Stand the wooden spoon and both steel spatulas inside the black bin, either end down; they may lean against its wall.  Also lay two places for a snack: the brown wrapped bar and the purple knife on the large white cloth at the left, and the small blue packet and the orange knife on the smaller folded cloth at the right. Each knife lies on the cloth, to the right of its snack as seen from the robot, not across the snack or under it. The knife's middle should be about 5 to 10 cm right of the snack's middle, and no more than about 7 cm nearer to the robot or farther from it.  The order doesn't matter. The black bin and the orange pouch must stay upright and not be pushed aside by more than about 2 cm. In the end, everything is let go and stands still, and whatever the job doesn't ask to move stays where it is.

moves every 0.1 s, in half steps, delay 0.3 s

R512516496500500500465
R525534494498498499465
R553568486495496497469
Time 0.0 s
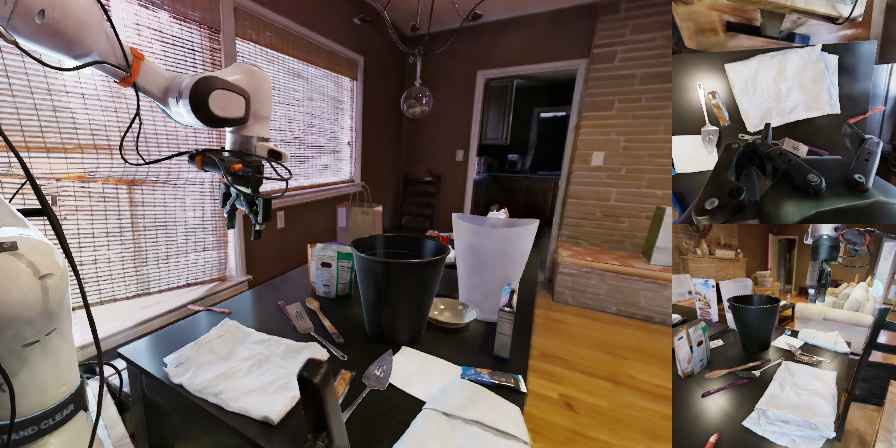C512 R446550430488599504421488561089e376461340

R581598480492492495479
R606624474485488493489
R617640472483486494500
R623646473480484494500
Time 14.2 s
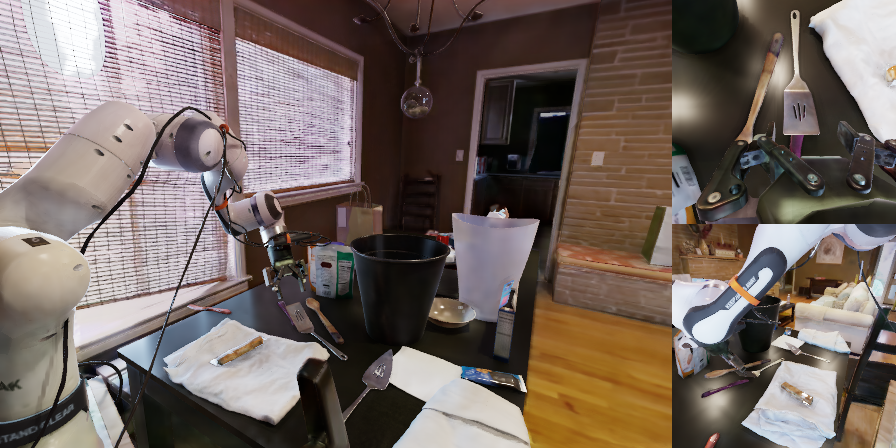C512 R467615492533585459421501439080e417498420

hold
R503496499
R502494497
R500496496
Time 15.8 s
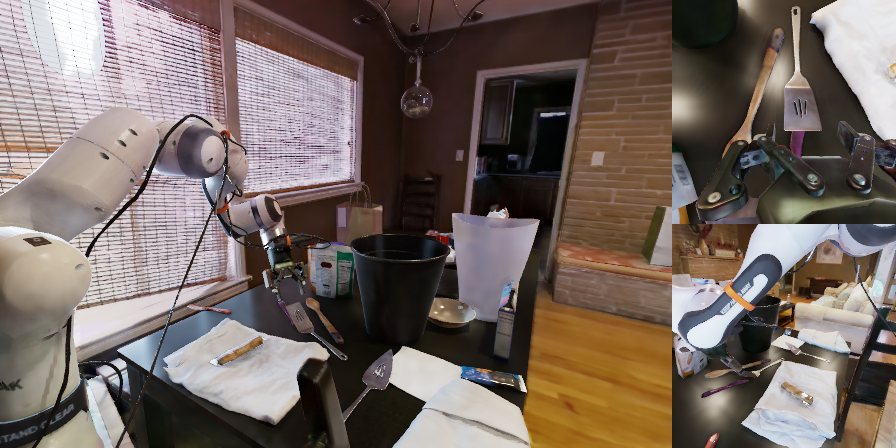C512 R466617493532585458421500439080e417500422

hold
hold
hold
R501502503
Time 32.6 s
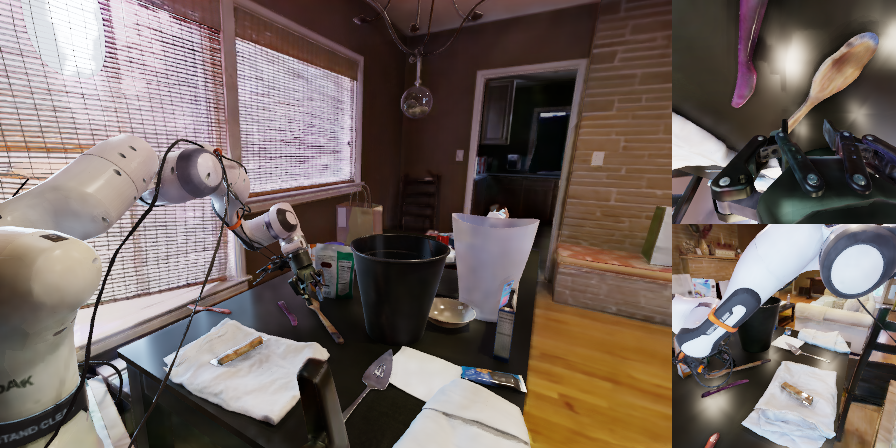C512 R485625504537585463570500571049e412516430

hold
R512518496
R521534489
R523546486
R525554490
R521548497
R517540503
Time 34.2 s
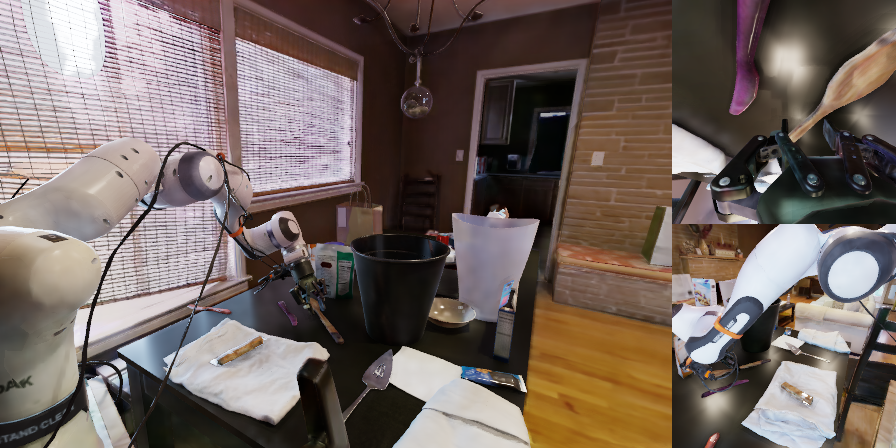C512 R486632500537585462570502571049e413518431

R508504510
R503500507
hold
hold
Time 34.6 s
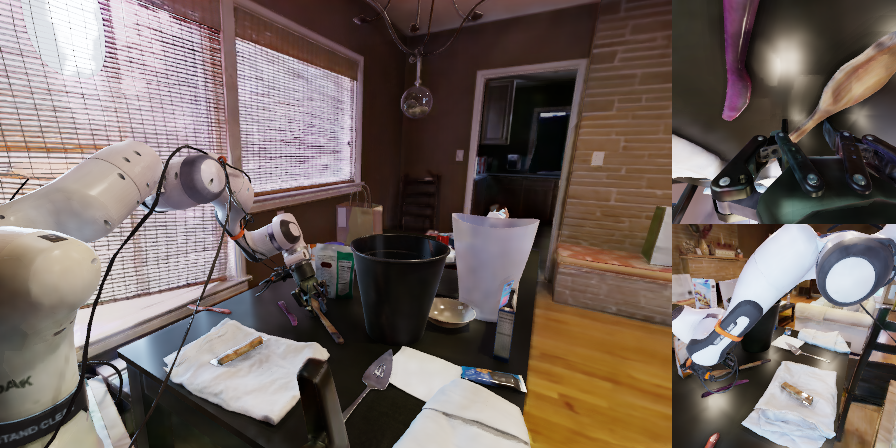C512 R487634501537585463570501571049e413519431

hold
hold
hold
R499496497
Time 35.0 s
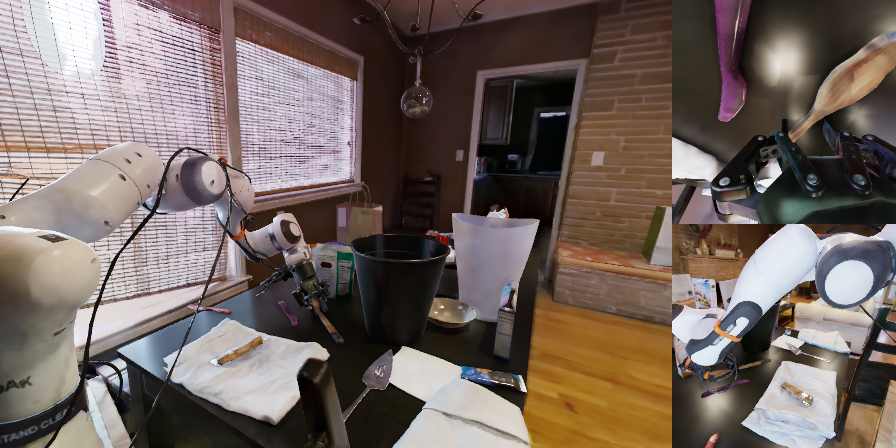C512 R488634502538585463570500571049e414520431

R499492497
R499492497500500500460
R499492497500500500460
R498492496500500500460
R499494494498500499464
R499496494500500500474
R497498493499500502484
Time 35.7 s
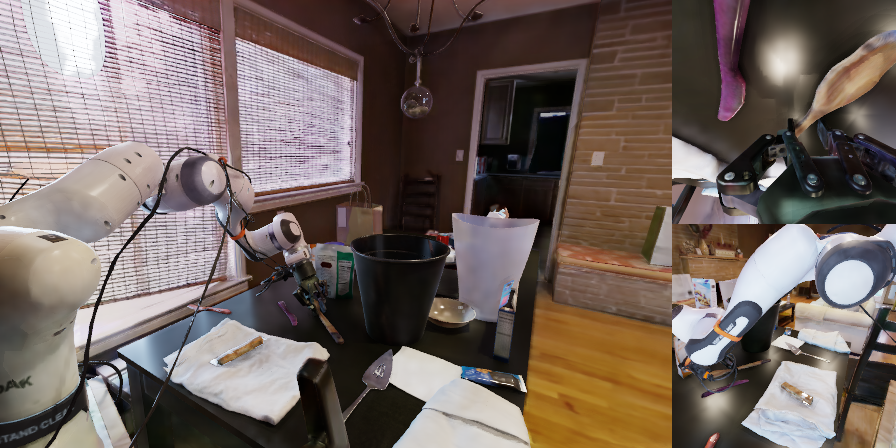C512 R488633502538585463570500571030e414520431

R496498495499500502487
R496498495499500502487
R496498495499500502487
R496498495
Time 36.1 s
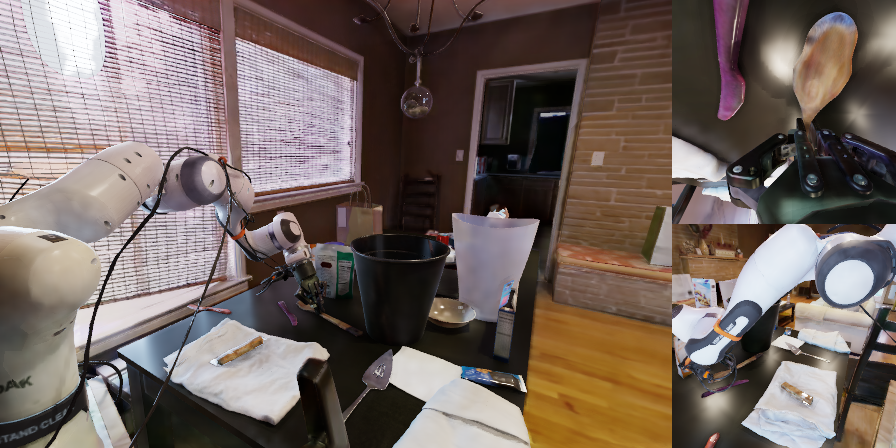C512 R488633502538585463570500571013e414520431

R496496495
R496496495
R498496496
R498496496
R498496499
R497496501
R499496502
R499496502
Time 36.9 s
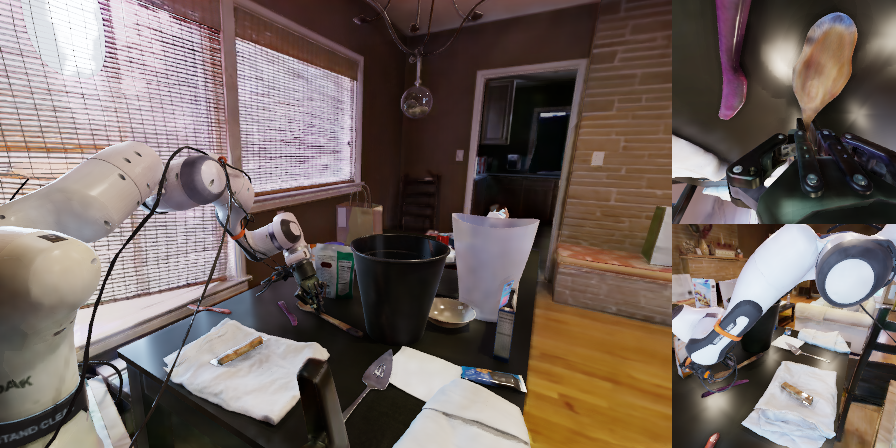C512 R488633501538585463570500571013e414520431

hold
hold
hold
hold
hold
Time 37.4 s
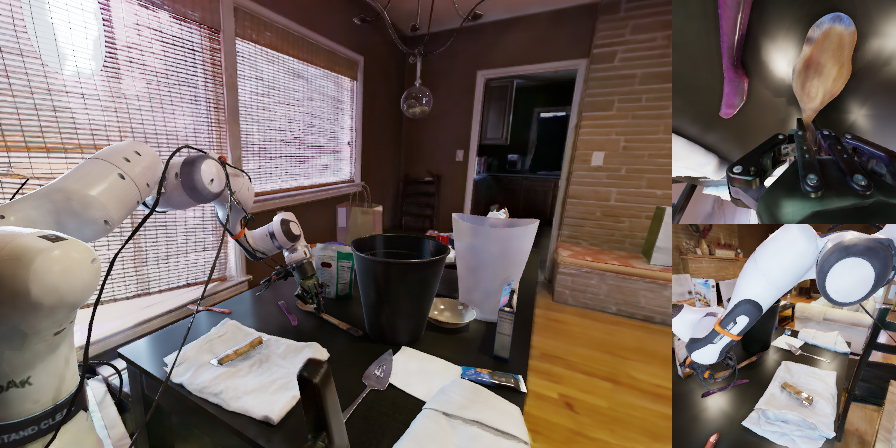C512 R488633501538585463570500571013e414519431

hold
R490482496
R482464496
R471430489501502498490
R465404485499506497490
R464378475500510496490
R468364468501516494490
R477350462504522490490
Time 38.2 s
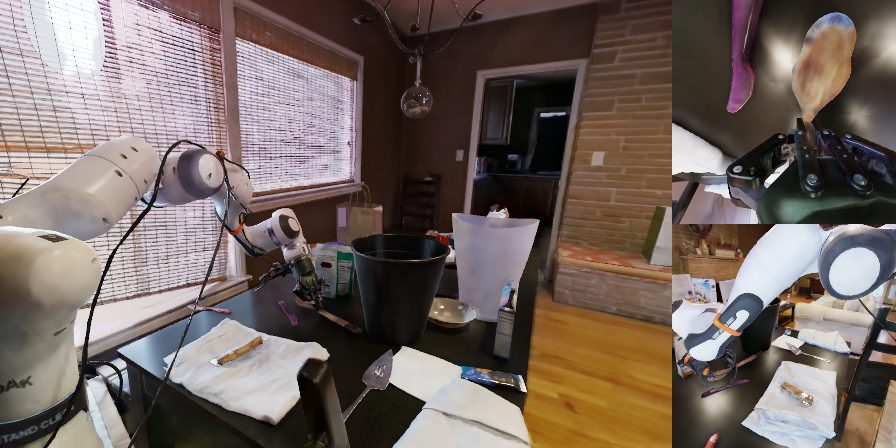C512 R485627501537585463570501571013e412513429

R483342459505526489490
R489334458505528489490
R490328459506530490490
R500324462507528488490
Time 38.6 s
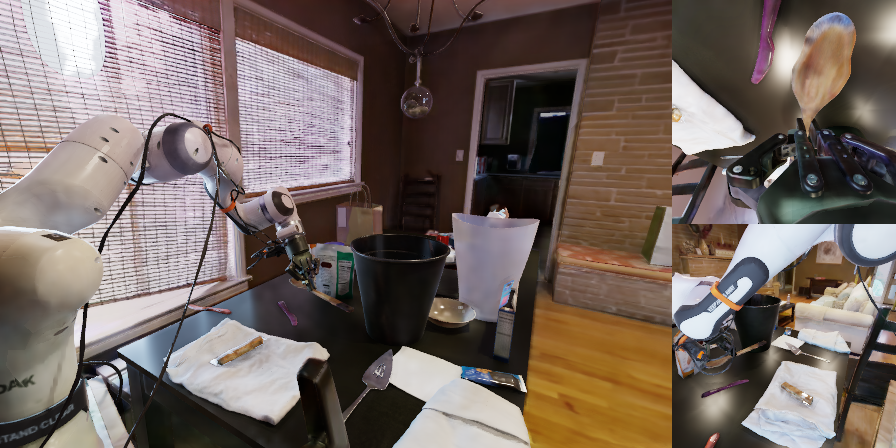C512 R481605498535585461575499566013e408500424

R508322468509528489490
R530328479511524490490
R550334491514522492490
R588354510523516498490
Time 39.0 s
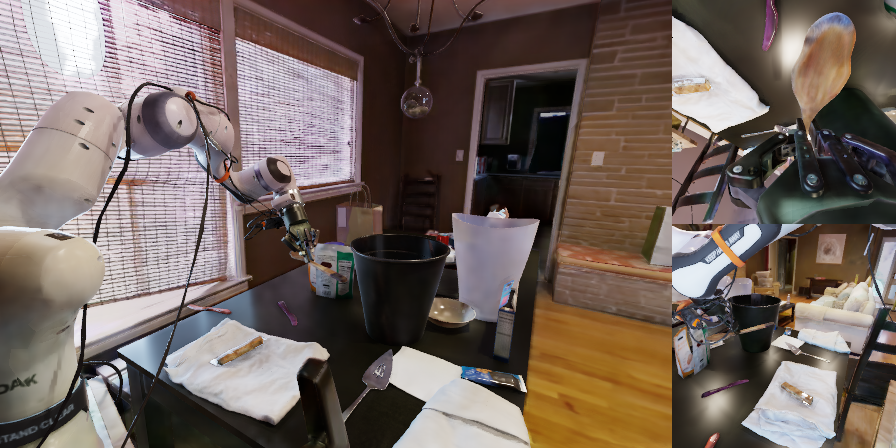C512 R480578492533585459583495556013e406489417

R618372526528510501490
R650408535538504507490
R672436541546502512490
R677484542559502518490
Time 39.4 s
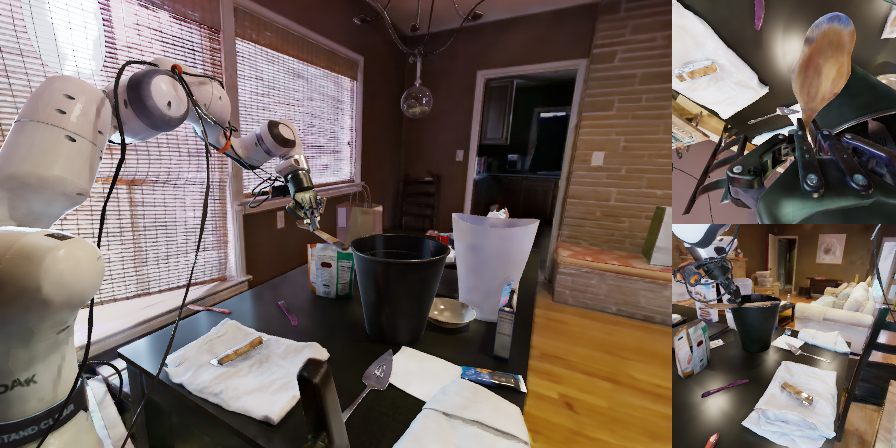C512 R489554491530589465587490548013e408483411

R677522545569502522490
R656562536573506527490
R636584528574510529490
R610598524573514531490
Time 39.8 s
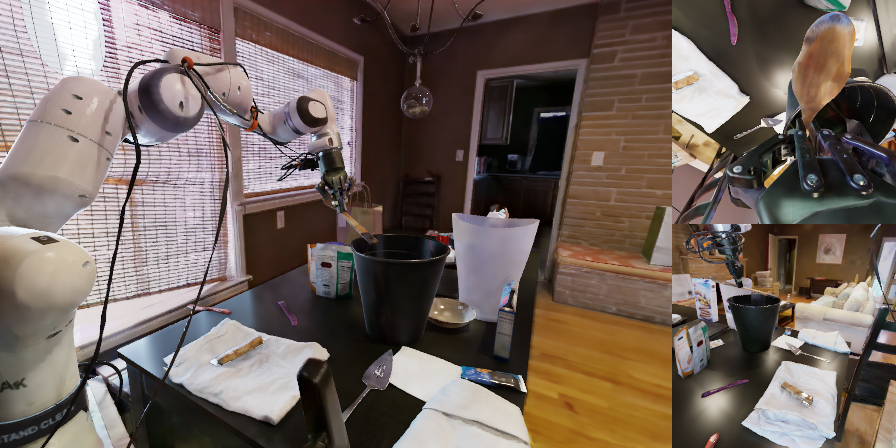C512 R511546493518598490589488543013e420484407

R593606521571514533490
R577610524569514533490
R571610526564514533490
R563616528555514529490
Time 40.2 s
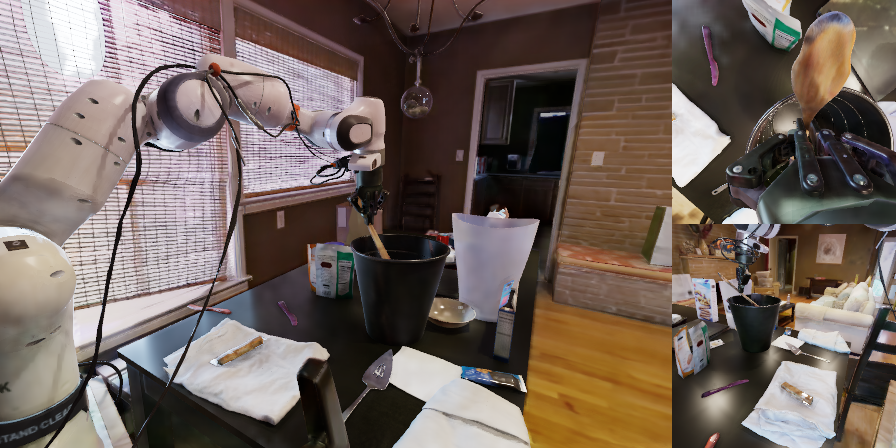C512 R527556494502597523593490536013e432487401

R559622530548512525490
R549612528533510516490
R542598526521508508490
R537574523511508502490
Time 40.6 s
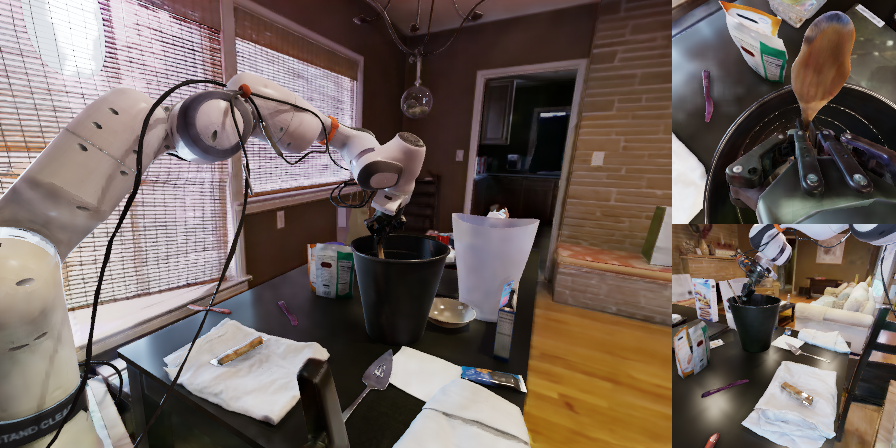C512 R534573496484581556596499529013e444495396

R532554520507506500490
R531534515504506498490
R531522510502506497490
R532516506502506497490
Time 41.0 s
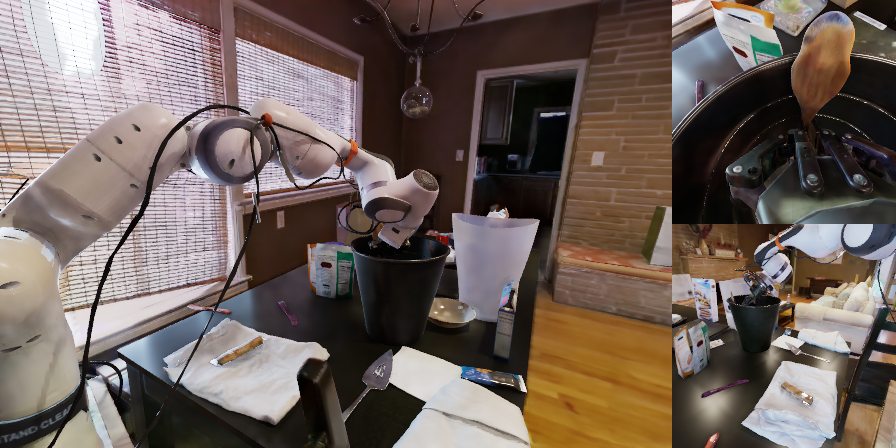C512 R536585498481576562596502528013e449501396

R532514506502506497490
R531516503501506498490
R531518503501506498490
R527518503501506498490
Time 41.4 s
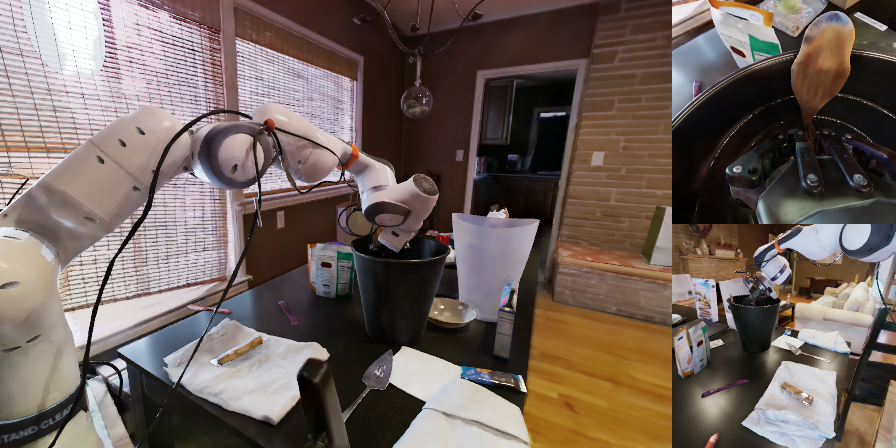C512 R536586498481575563596501528013e450503396

R518514504
R508508505
R502500504
hold
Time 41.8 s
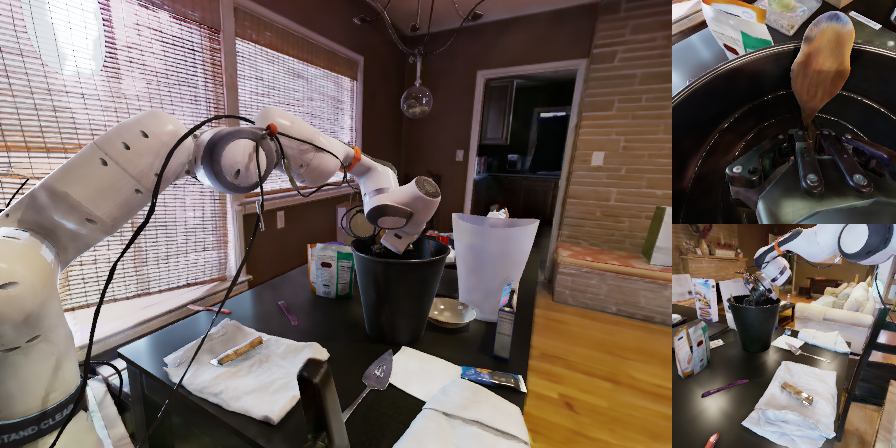C512 R539588498483575564597500526013e451505396

hold
hold
hold
hold
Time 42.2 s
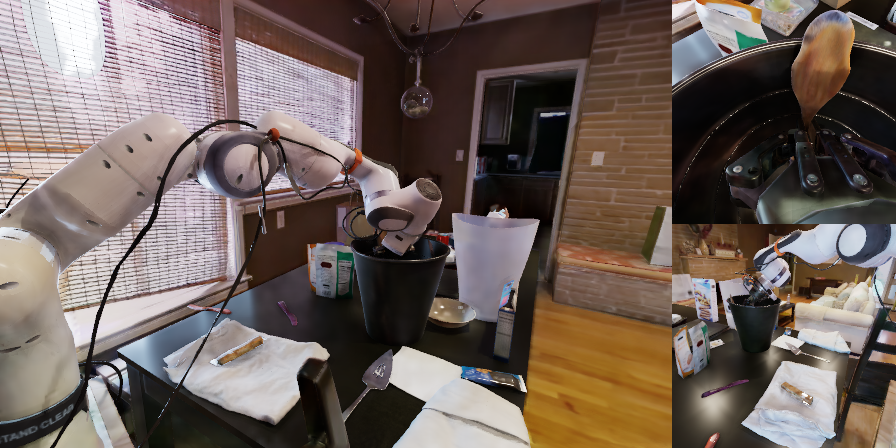C512 R540588499483575564597500525013e451506396

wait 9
R498500496
R498500496
R498500496497500501524
R498500496497500501524
R498500496498500499523
R498500496498500499514
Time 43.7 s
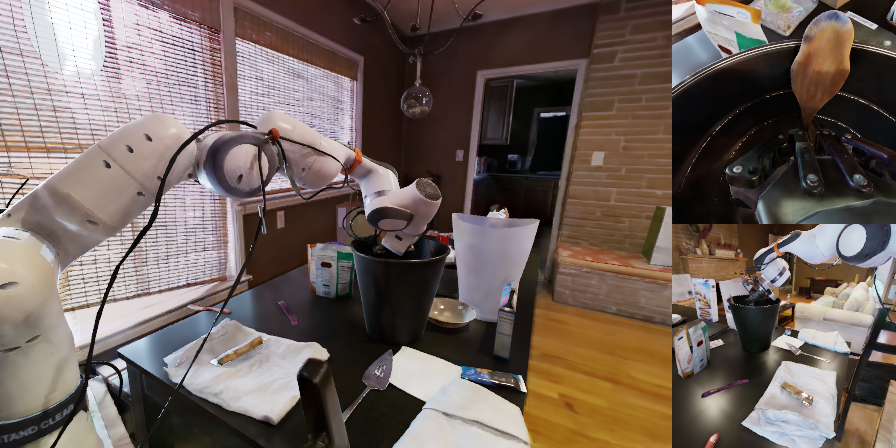C512 R540588499483575564597500525013e451506397

R500500496498500499505
hold
hold
hold
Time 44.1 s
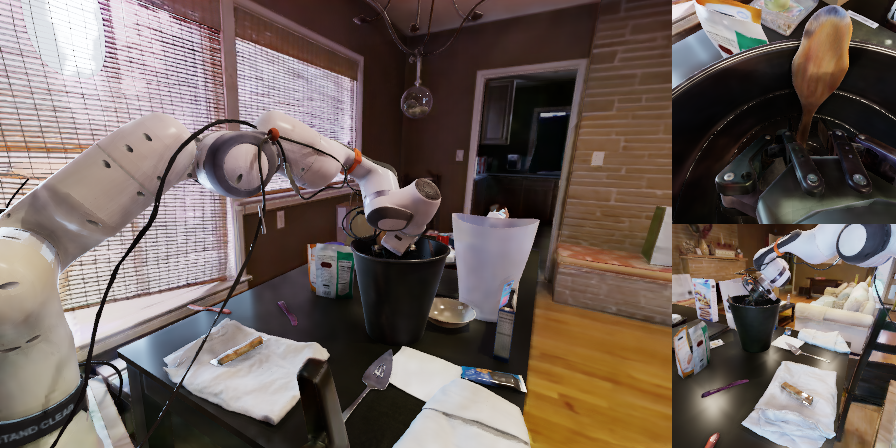C512 R540588499483575564597500525036e451506397

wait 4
R502482489
R505464477501498498500
R496426462499486487500
R485394448497472479500
R461384457497454467500
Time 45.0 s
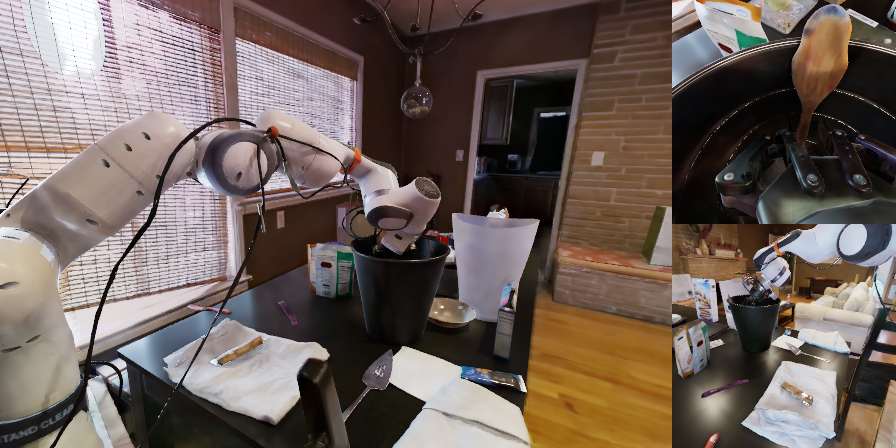C512 R540587498484576564597500525036e451505396

R440386467495440459500
R423402480493430455500
R413416493491426454500
R408430499491424457500
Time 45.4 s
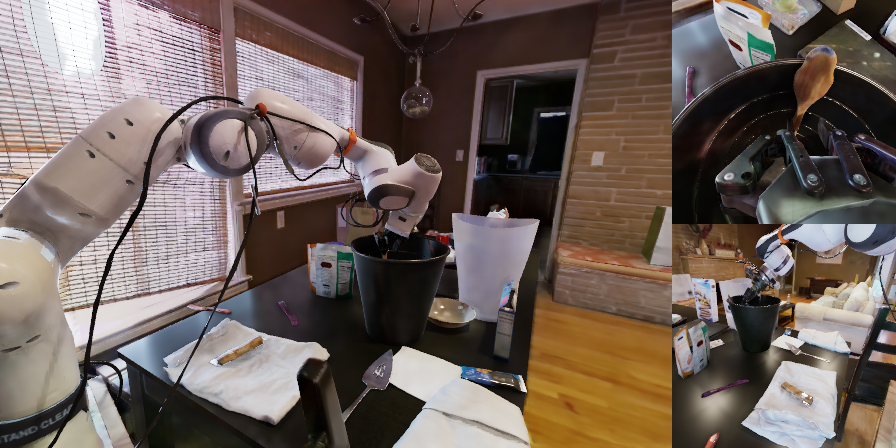C512 R540571493487579559591485539036e446495393

R411438503491424457500
R411450503492422460500
R411458503492422460500
R407474506491420461515
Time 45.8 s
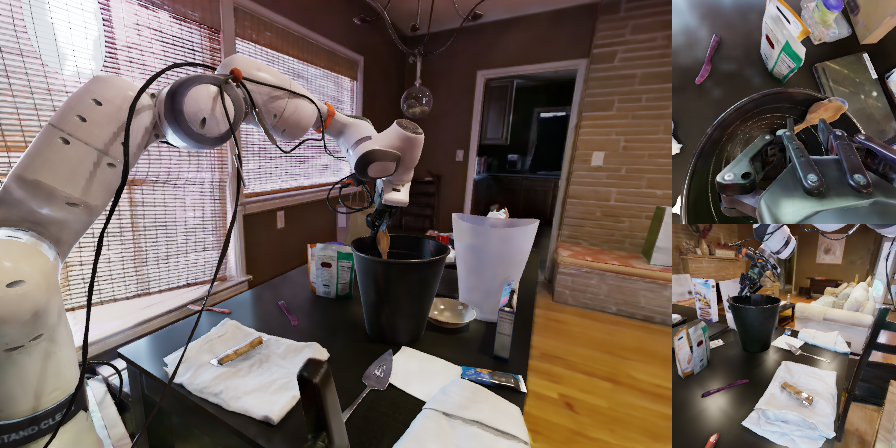C512 R530560493488585552570470565036e439486392

R406488507491418461515
R408506508492416464511
R411518510492416464500
R414534513492416467500
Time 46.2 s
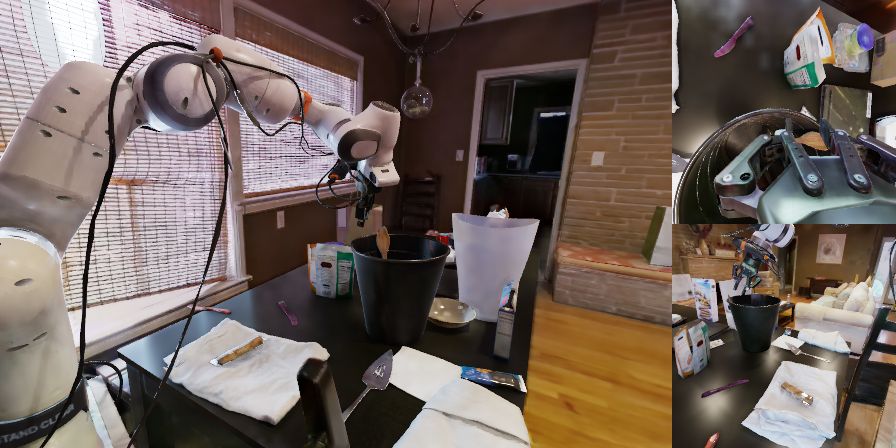C512 R518553495490590543533462586045e432480391

R418544515492416467500
R418556517492414467500
R421564517494414468500
R421576517493412470500
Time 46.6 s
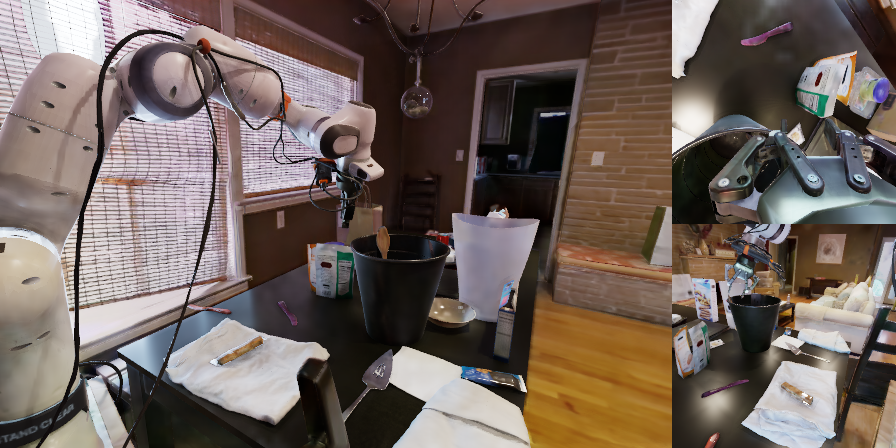C512 R502557497490594533484466593052e426476391

R425582514494412472500
R428592514493412474500
R431598516493410477500
R436608519492410479500
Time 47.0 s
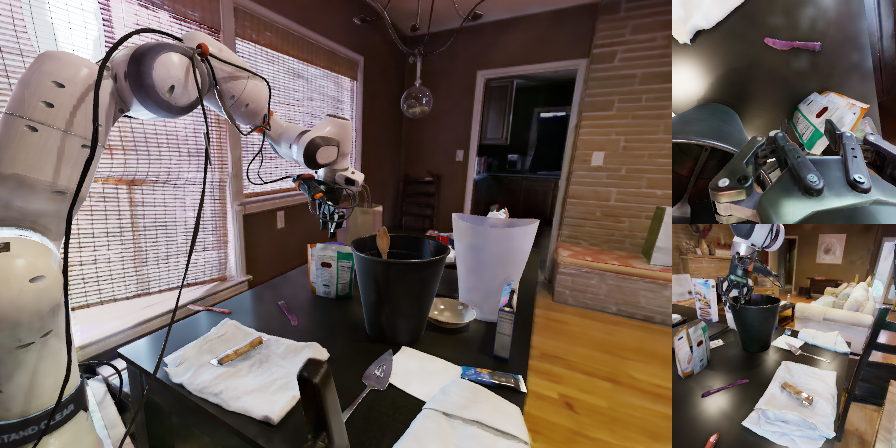C512 R490568500493597524442476578052e423475392

R440616521493410481500
R444624526492410483500
R445630527492410483500
R446630530492410486500
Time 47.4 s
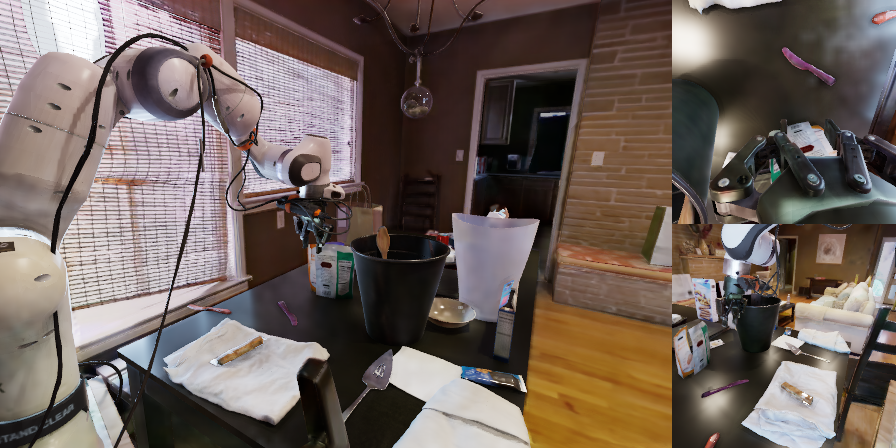C512 R478582500495599516412488547052e422476396

R445630532491410487500
R447626533491412492500
R448622534490414494500
R457612535492426495500
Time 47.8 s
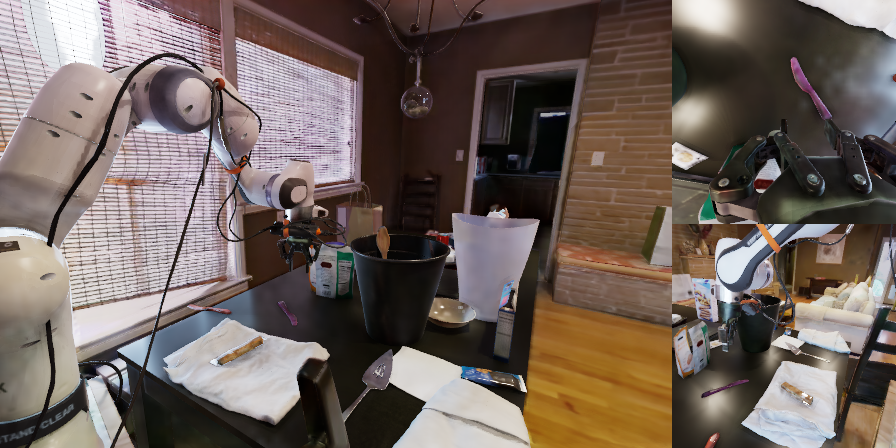C512 R468601501498600508400498505052e423481402

R468602536494436499500
R485582535497454501500
R498566534499470502500
R509542531502482501500
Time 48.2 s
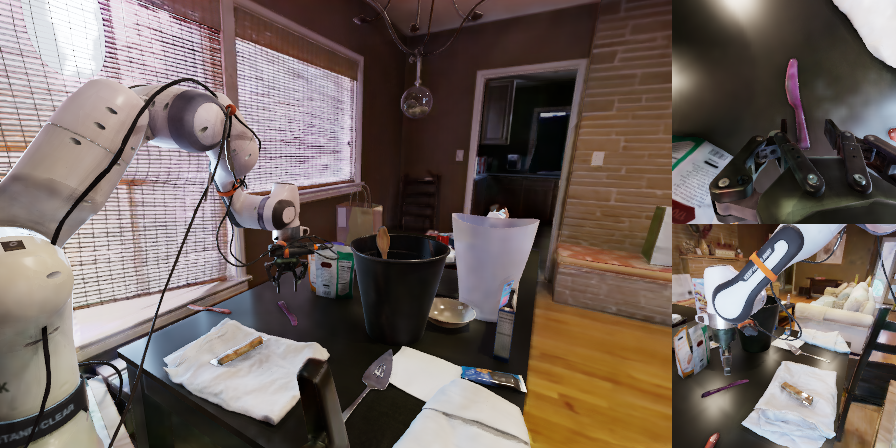C512 R458618502500600500406500467052e424488408

R514524530502490501500
R514512527504494500500
R514506527503494502500
R512506526503496502500
